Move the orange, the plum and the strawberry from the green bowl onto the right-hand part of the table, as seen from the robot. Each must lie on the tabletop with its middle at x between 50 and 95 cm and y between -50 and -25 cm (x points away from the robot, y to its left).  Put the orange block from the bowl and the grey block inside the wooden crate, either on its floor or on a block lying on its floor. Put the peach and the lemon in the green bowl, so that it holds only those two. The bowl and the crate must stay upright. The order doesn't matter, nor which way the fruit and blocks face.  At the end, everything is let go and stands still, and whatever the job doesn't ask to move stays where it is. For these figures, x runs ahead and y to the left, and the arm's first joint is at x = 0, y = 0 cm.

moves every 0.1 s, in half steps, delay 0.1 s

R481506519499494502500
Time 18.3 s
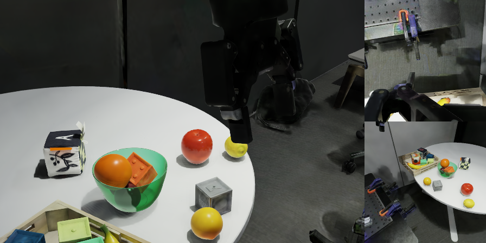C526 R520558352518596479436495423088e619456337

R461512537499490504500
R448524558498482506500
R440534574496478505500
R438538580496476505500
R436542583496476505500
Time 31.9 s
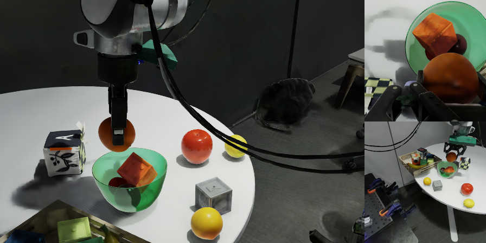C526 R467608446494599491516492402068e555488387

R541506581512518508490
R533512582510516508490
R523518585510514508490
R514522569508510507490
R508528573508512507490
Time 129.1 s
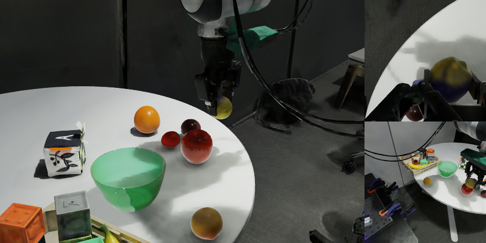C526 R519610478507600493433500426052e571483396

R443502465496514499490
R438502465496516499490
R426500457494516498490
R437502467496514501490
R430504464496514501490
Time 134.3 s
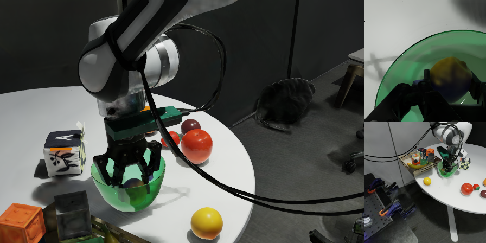C526 R474638436511597480413499450052e546504391

R503500499501500498515
R503500499501500498509
hold
hold
hold
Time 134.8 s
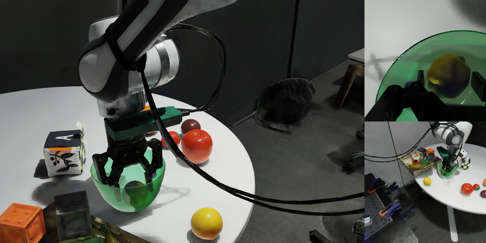C526 R474638436511597480413499450067e546504391

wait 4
R505476504502496501500
R509452503504494501500
R508408507507488505500
R509370510509482505500
R537352492512474508500
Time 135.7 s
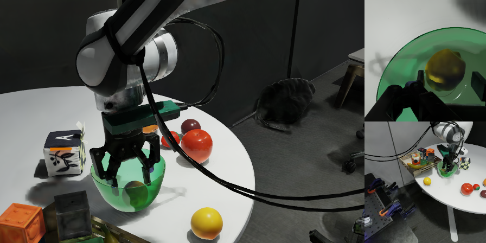C526 R472633438510598482414499449067e548501390

R565350472513468511500
R595402449512470508507
R608452436512472508507
R615494428512476508505
R595508441508480507500
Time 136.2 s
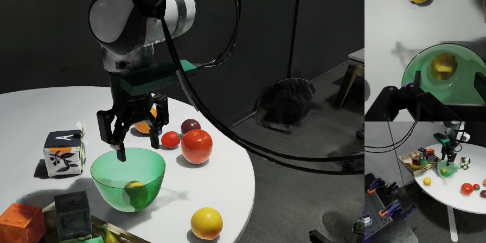C526 R479614435507599489422499437074e556484383

R591516441508482507500
R588516444507482509500
R591520441509482510500
R578510449508484507500
R575508450508486507508
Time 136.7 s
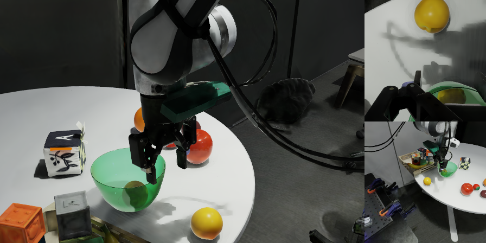C526 R492620426505600493427499431073e562476379

R568506452507486509508
R565504455507486509507
R562504458506486506500
R553500464506486506500
R542494470504488506500
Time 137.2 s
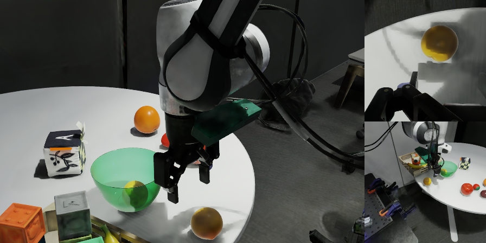C526 R502625419504600496431500428082e564473376

R536492477504490506500
R531492479504490506500
R528494482506490506500
R528494482506490506500
R528496482506490506500
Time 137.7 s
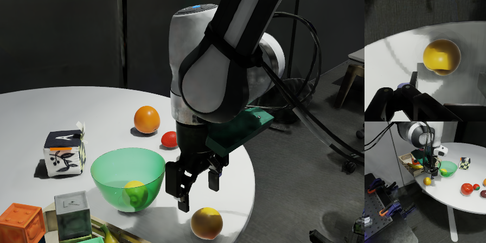C526 R506627416503600497433500426082e565472376

R526494482504490506500
R522490487504490506500
R519486490504492506500
R515484493504492506500
R513484492502492505500
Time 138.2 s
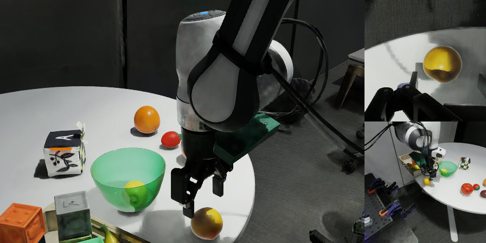C526 R508629415502600498434500425082e565472376

R513482492502494505500
R513482492502494505500
R513484492503496503500
R513488494
R508494496
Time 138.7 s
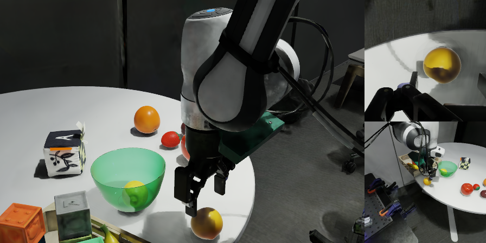C526 R509627414501600499435500424082e567471375

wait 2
R499504504
R496504505
R496504505
R496504505
R496504505
R497504503
R496504505
R497504503
R497504503
R497504503
R497506501
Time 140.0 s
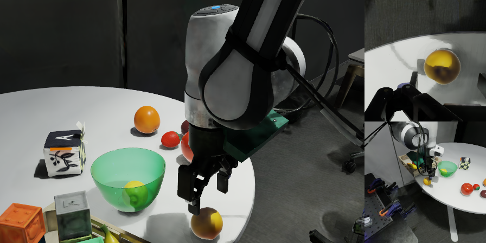C526 R510626414500600500436500423082e568470374

R499506502
R500504500
hold
hold
hold
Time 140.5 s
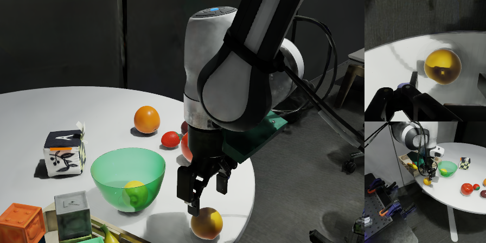C526 R510627414500600500436500423082e567471374

hold
R494520504
R488536511
R487542512
R490548511
R493548508
R494542504
R495534502
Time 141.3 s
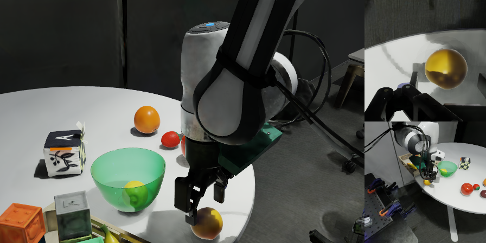C526 R509634415501600499436500423082e563475377

R495524502
R500518500
R503512497
R508510494
R512510491
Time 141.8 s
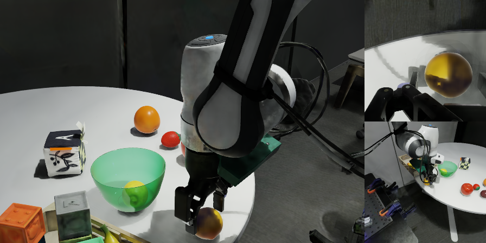C526 R509638415501600499436500423082e560478379

R512508491
R509504493
R509502493
R508498494
R508498494
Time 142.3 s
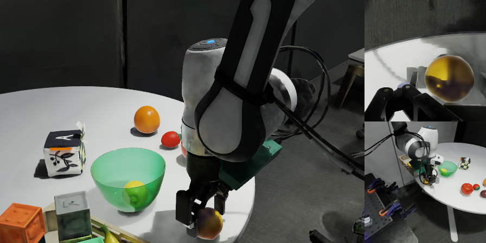C526 R509640415501600499436500423082e559479380

R508498494
R508498494
R506496496
R503496497
R501494498
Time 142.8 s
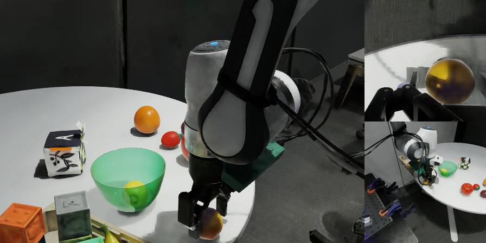C526 R510640414500600499436500423082e560479380

R501494498
R500494500
R500494500
R501494498
R501494498
R501496498
hold
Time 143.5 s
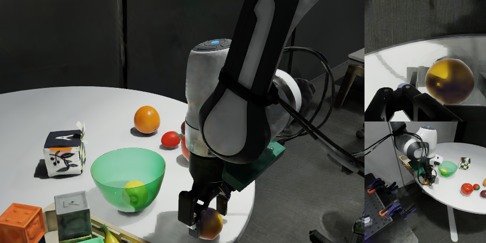C526 R510639414500600500436500423082e560478380

hold
hold
hold
R500502500498500499460
R500502500498500499460
R500502500498500499460
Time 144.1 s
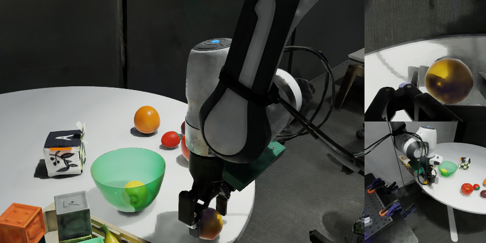C526 R510639414500600500436500423074e560478379

R500502500498500499460
R500502500498500499460
R500504500498500499460
R500504500498500499460
R500504500498500499460
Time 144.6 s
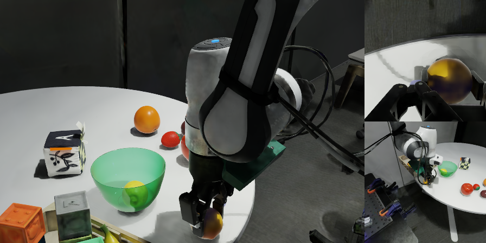C526 R510639414500600500436500423058e560478379

R500504500
hold
hold
hold
R506476496
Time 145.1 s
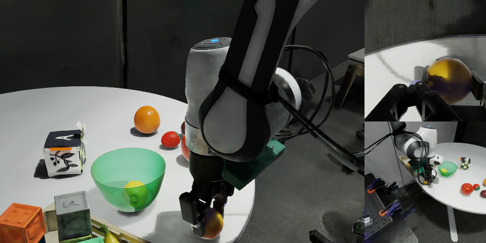C526 R510639414500600499436500424058e561478379

R512450491502502501490
R498408499505506504490
R484370509509508505490
R487386508507508505490
R494418500507506505490
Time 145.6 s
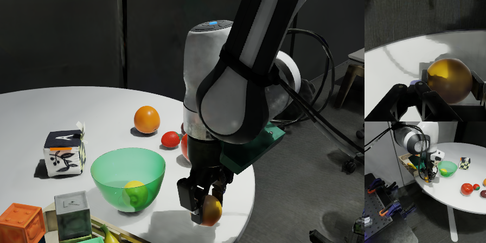C526 R509630415500600500434500425058e564473377

R505456493506504502490
R508482488
R508492490
R505492493
R499490497
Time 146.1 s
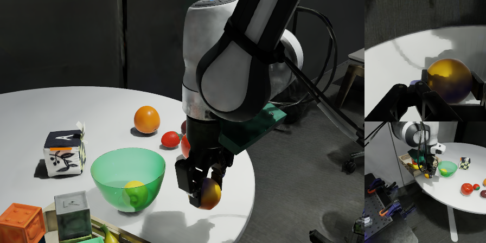C526 R509623415500600501433501426058e569469373

R498490499
R497492501
R499496504
hold
hold
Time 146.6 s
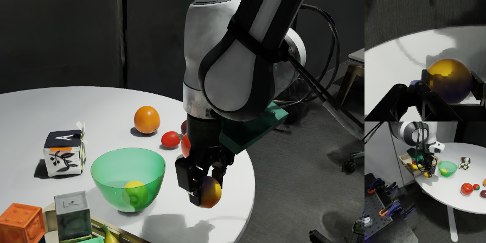C526 R509622415499600502433501426058e570468371

hold
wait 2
R480486514500502500490
R463468527500504500490
R441458541500506500490
R429454551501506498490
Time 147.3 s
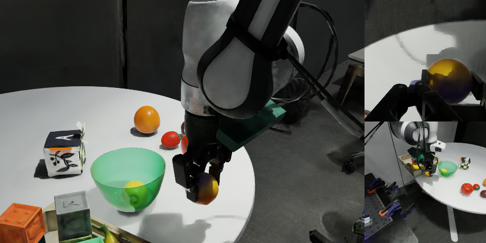C526 R506620417498600504432501427058e570468371

R426456554499506496490
R422466557499504496490
R418478558498504495490
R415492559498504495490
R433506544498504495490
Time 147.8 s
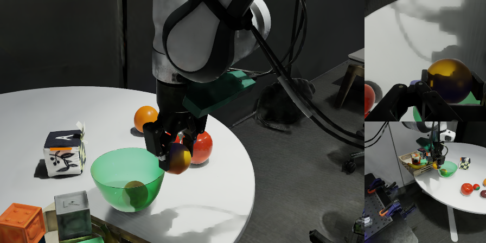C526 R494610426497600505430502429058e569468371

R430514547498504495490
R427516550498504495490
R416512557498504493490
R433512544498504495490
R430526547498504495490
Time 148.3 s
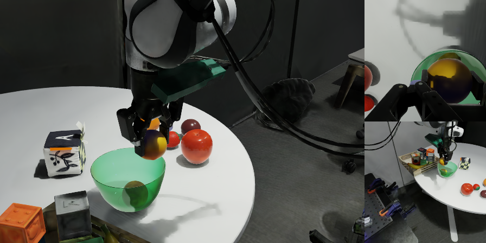C526 R482608435497600506428502431058e563474375

R428538549498504495490
R421546555498506493490
R424570552498506493490
R433586546499506496490
R444596539499506496490
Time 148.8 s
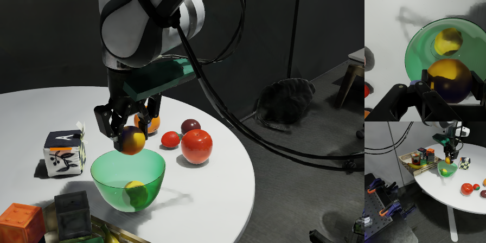C526 R472612443498600507425503433058e556482380

R455584531498504495490
R464574523
R471564515499504497490
R479556512
R482550508
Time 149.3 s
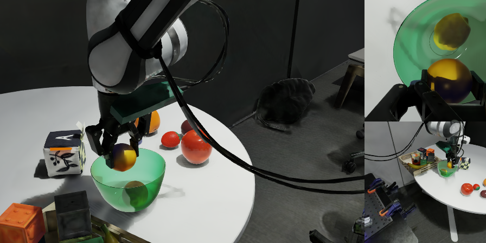C526 R467624447500600507424505435058e549493384

R483542507
R485538505
R489536502
R492536499
R494536498
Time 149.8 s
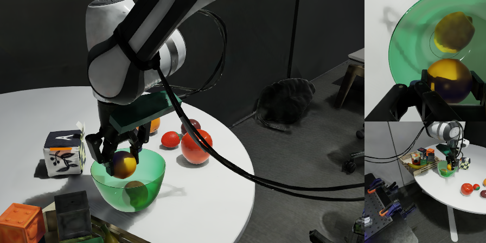C526 R467628447500600507423505436058e547496385

R497534497
R497530497
R494524498
R494520498
R494520498
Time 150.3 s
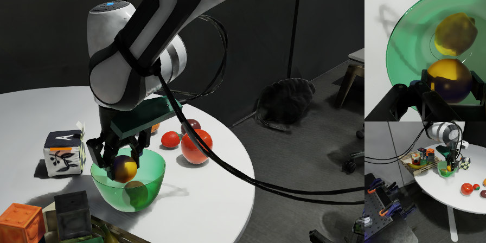C526 R467630447500600507423505436058e547497385

R494518498
R494514500
R493508502
R493502502
R495498502
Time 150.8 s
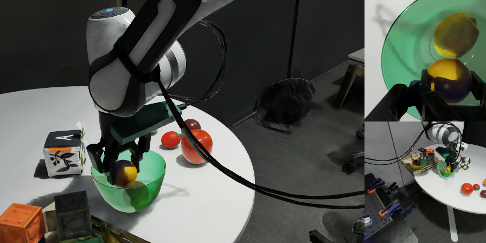C526 R467633447500600507423505436058e546499385

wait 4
R503500497
R503500497
R503500497
R503500497
hold
hold
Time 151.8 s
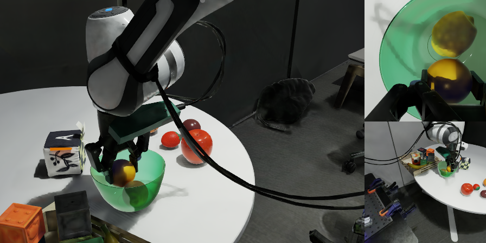C526 R466633447500600507423505436058e545499385

hold
hold
hold
R500498500500500500515
R500498500500500500515
R500498500500500500515
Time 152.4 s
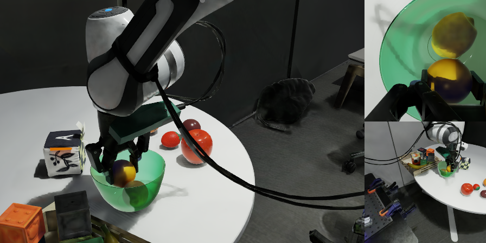C526 R467633447500600507423505436061e545499385

R500498500500500500508
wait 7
R506478494
R512456489
R513418488
R514388484
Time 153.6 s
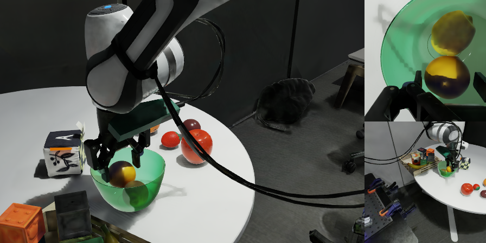C526 R466630447500600507423505436073e546498385

R517368481
R521360478
R523376478
R524396479
R525438483
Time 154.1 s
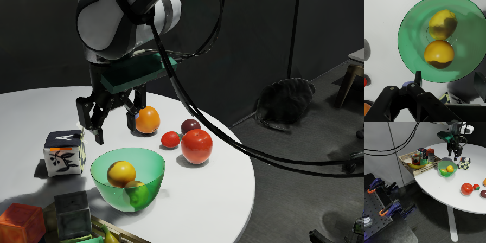C526 R465607446500600507423504436073e552487381

R524474487
R521498488
R518506492
R515506493
R513502494
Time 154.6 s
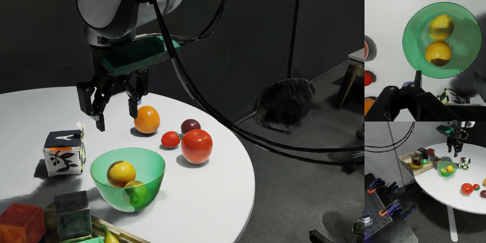C526 R467601445500600506423504436073e555482379

R510500497
R505496498
R502496501
hold
hold
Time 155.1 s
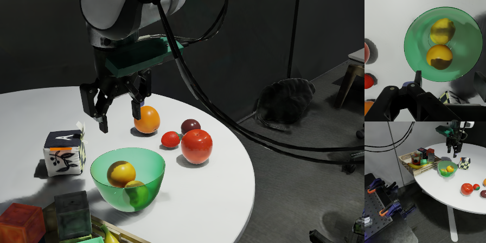C526 R468601444500600506423504436073e555482378

hold
hold
hold
hold
hold
hold
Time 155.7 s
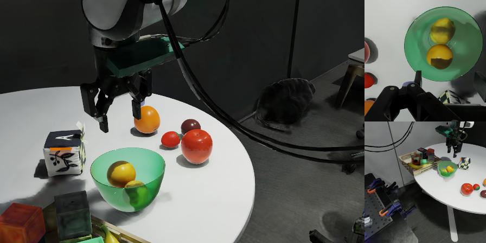C526 R468601444500600507423504436073e556481378

hold
hold
hold
hold
hold
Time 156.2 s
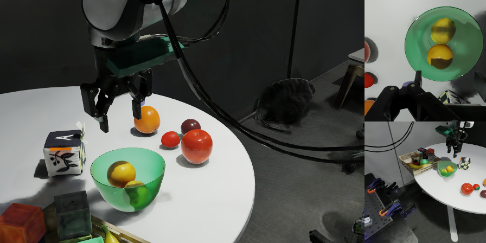C526 R468601444500600507423505436073e556481378

hold
hold
hold
hold
hold
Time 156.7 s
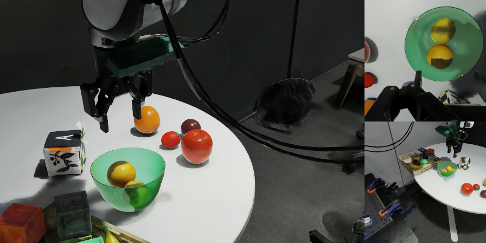C526 R468601444500600507423505436073e556481378

done
